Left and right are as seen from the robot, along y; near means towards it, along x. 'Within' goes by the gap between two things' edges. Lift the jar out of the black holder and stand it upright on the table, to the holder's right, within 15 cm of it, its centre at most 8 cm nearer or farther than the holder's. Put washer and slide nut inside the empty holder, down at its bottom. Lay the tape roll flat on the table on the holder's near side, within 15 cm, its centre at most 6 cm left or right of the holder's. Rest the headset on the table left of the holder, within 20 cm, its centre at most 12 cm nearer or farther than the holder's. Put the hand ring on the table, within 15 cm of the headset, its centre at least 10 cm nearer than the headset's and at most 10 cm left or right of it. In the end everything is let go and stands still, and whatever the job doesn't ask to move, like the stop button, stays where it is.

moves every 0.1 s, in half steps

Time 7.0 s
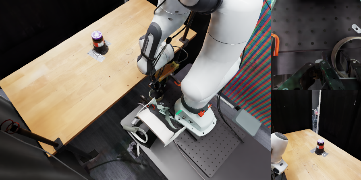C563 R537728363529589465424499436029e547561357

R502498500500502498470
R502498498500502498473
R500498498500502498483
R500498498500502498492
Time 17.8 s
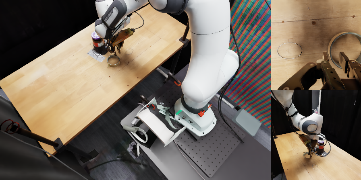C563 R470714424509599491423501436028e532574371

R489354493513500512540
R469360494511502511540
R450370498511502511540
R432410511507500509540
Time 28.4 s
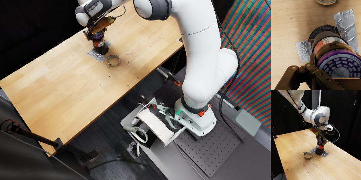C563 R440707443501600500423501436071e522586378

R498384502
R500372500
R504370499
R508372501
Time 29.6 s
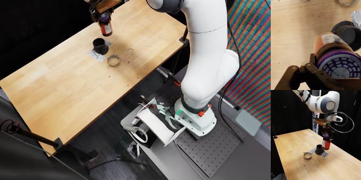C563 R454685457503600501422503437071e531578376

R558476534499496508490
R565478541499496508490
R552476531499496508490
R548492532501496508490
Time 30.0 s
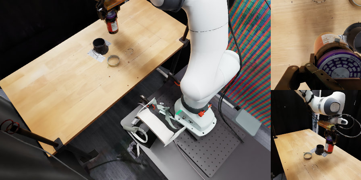C563 R463686463504600500422503437071e533578379

R544508532501496510490
R544524534501496510490
R531546528501496510490
R516556520501498510490
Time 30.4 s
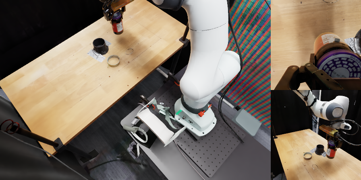C563 R469691466504600500422503437071e534579380

R502556512501498510490
R493534507501496510490
R491522507503496510490
R491510507503496510490
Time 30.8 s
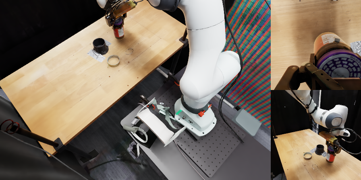C563 R470703467504600499422502437071e533583384

R493506507503498508490
R493500507503498508490
R493498507503498508490
R495496507503498508490
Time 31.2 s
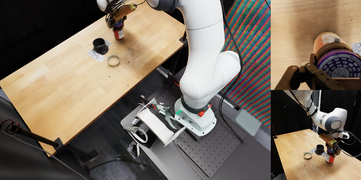C563 R470707467504600499422502437071e532585385

R495496507503498508490
R495496507503498508490
R495496507503498508490
R495494507503498508490
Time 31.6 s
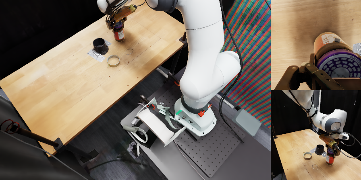C563 R470709467503600500422502437071e532585386

R497494506501498508490
R497494506501498506490
R497494506501498506490
R497494506501498506490
R497494506501498506490
R497494506501498506490
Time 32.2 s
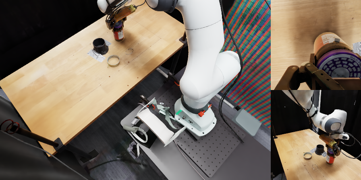C563 R470709467502600500423502437071e532586386

R499494504
R500492502
R502492500
R500492498
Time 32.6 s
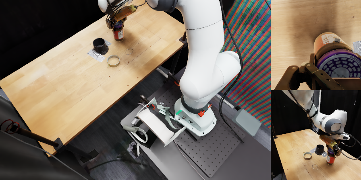C563 R470709468500600500423500436071e532585386

R501492496500500502517
R501492496500500500517
R501492496500500500517
R503496494500500500511
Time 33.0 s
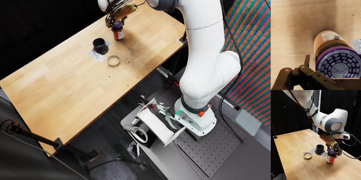C563 R469707469500600501423500436087e532585385

R503504492
R503508490
R503510494
R500506498
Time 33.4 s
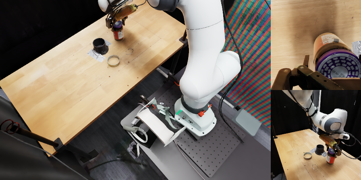C563 R470708468500600501423500436088e532584385

R498504500
R496502501
R498502504
R498502504
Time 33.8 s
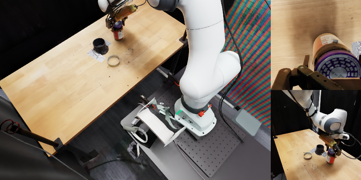C563 R470708467500600500423500436088e532584385

R499502504
R499502504
R498502504
hold
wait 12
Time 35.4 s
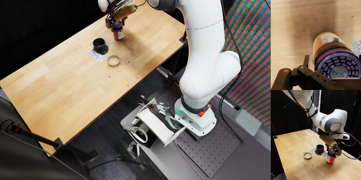C563 R469708468500600501423500436088e532584385

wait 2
R502474498
R502450498
R518412488498502500460
R536382474496502498460
R562398456494510497460
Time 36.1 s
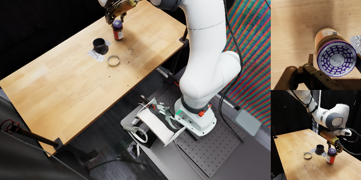C563 R470699469499600502423501437070e534581383

R582426440494516497460
R598460426492522499466
R581482432492518499476
R579494432492518499485
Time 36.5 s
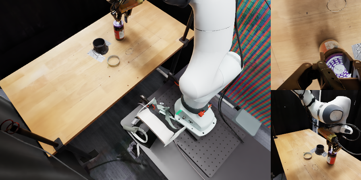C563 R479693465501600499418500443038e540574378

R579500434494518501494
R588504431496522501500
R572500443498518502500
R576498441498518504500
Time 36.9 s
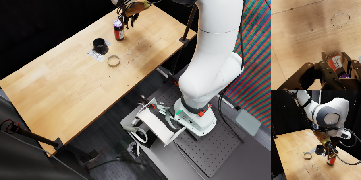C563 R491695458502600496413500450032e544569374

R579496437498518504500
R587498435498522504500
R572494445498518502500
R572494443498518502500
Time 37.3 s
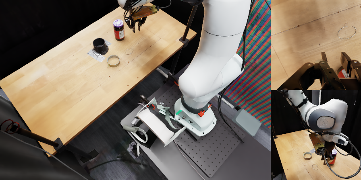C563 R501697452502600494410500457032e548566370

R574496439498518504500
R583498434498522504500
R569496446499518504500
R572496445499518504500
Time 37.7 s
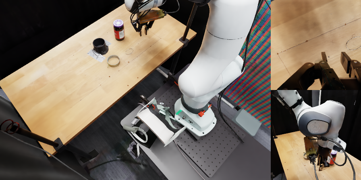C563 R511698446502600492406499465032e552563366

R574496441499520504500
R583498436498522504500
R565496446499518504500
R567494446499518504500
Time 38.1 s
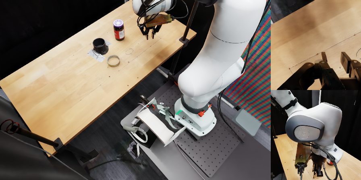C563 R522700440502600491404499473032e556561362

R570496442499520504500
R581498438499522504500
R563496448499518504500
R565496446499518504500
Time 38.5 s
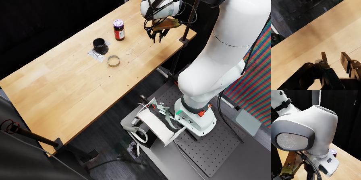C563 R532702434502599489402499480032e559559358

R568496444499520504500
R576498439499522504500
R561496449499518504500
R563496448499518504500
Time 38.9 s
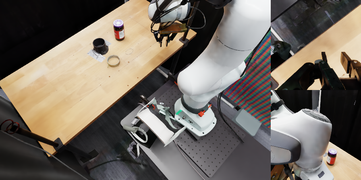C563 R542703428501599487401500489032e562557354

R565498446499520504500
R576500441499522504500
R559498451502518502500
R561498449502518502500
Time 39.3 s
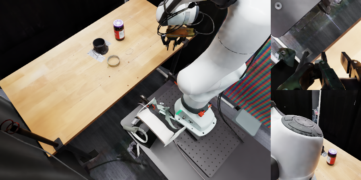C563 R551705423500599485400499497032e565556352

R565498446502518502500
R578500441500520502500
R563498452502516502500
R565498452502516502500
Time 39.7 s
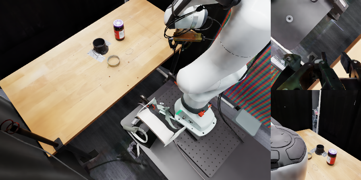C563 R561706417499599484400500506032e568556349

R565500448502516502500
R576504443500518502500
R558500453502514502500
R557508451502514502500
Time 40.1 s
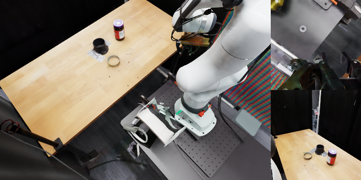C563 R572708410498598482401500516032e571555346

R557516447502516502500
R564524440500520502500
R549518452500514502500
R542530453500510502500
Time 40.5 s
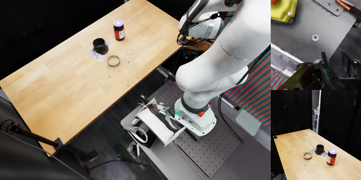C563 R580712404496598481403501525032e573555346

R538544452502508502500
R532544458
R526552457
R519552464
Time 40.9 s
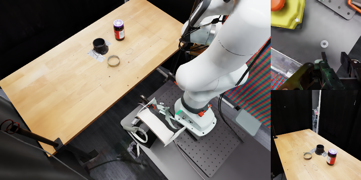C563 R584718399496598482404501528032e573556351

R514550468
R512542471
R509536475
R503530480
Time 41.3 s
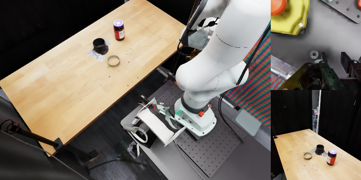C563 R586724395495598482404500528032e572559359

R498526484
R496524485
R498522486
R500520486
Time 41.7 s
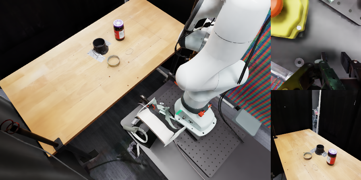C563 R586727394495598482404500528032e571560364

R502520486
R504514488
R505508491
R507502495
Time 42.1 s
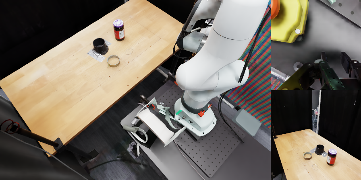C563 R585730393495598481404501528032e570562367

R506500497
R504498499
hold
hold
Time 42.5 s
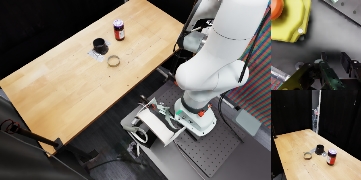C563 R586730393495598482404500528032e571562367

hold
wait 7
R508480499
R518460498500502500500
R541458497500516498500
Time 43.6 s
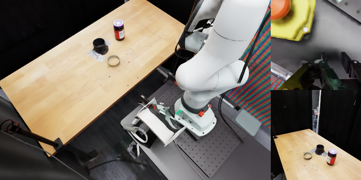C563 R588729393496598482404501527032e571561366

R551460496502530500500
R537470495500528502500
R537486493500528502500
R537496493498526502500
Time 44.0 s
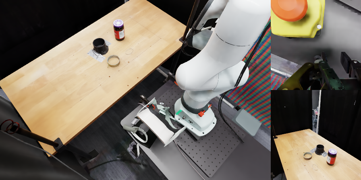C563 R595725393494599485408500538032e574559359

R539502493498526502500
R533504496498520502500
R528512500496512499500
R526518501496506499500
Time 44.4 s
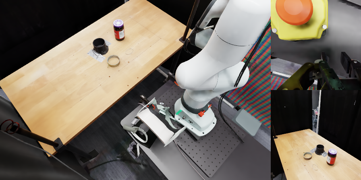C563 R599725392492599487413499549032e576559359

R524522501
R524526501
R522528503
R522530503
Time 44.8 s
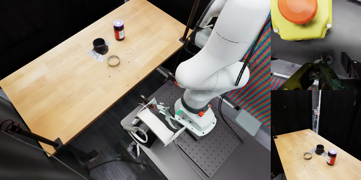C563 R600727391491599487413499550032e576560363

R520526503
R518520504
R516516504
R513512506
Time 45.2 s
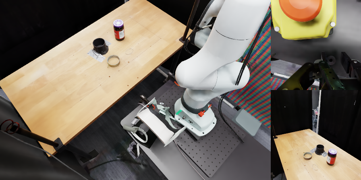C563 R601728391492599486413500550032e576562366

R511510505
R509508505
R509508505
R506506503
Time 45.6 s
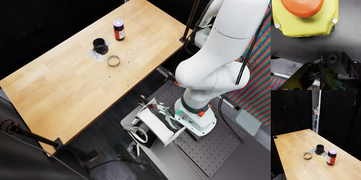C563 R602729392492599486413500549032e576562367

R504504501
hold
hold
hold
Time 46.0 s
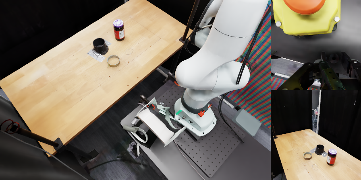C563 R603730392492599485413501549032e576563369

R498498500
R498498500
R498498500
hold
R498498500
R496498499
R498498500
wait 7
R496500499
R496502501
R496502501
R498504500
R500504500
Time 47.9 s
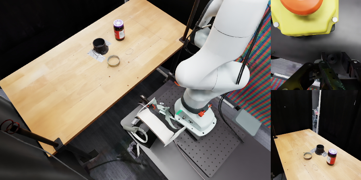C563 R602730392492599485413500549032e576563369

R500504498
R502506498
R502506498
R502506498
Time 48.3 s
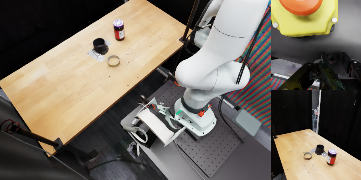C563 R602730392491599486413500550032e576563369

R502508498
R504508499
R504508499
R504508499
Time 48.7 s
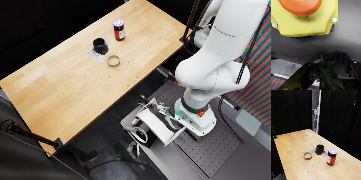C563 R602730392492599486413500549032e577563369

R504508499
R502506500
R502504502
R501502504
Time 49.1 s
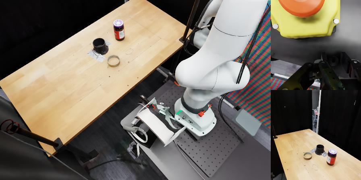C563 R602731391492599485413500549032e577564370

R501500504
R501500504
R501500504
hold
hold
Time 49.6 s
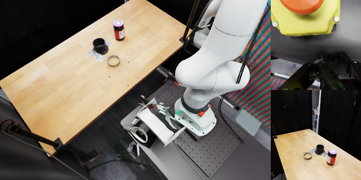C563 R602731392492599485413500549032e577564371

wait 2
R500496500
R500490500
R500490500500502502468
R498492498500502502468
R498492498498502502471
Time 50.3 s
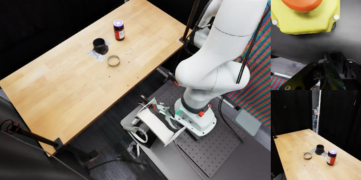C563 R603731392492599486413500549019e577564370

R497492496498502502481
R497492494498502502482
R497492496498500502482
R494492497498500502482
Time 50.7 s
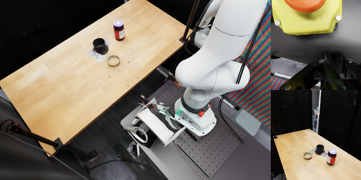C563 R603731392492599485413501549018e577564370

R492492499
R492492503
R494494503
R496496501
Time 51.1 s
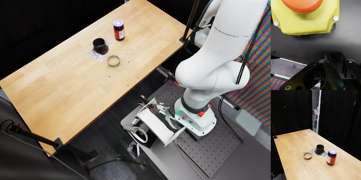C563 R602730392492598485413500549018e576563370

hold
R499500496
R499500496
R501500496
